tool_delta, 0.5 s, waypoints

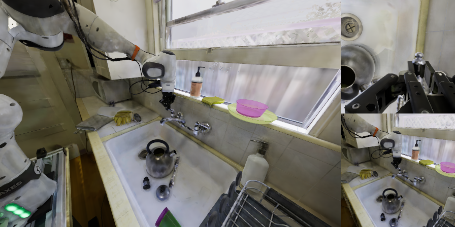R -15 313 685, -1 97 24, 69 -17 71, 20. Camera 500, 1 46 89, 100 -1 0

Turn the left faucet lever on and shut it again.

R498510501495496521480
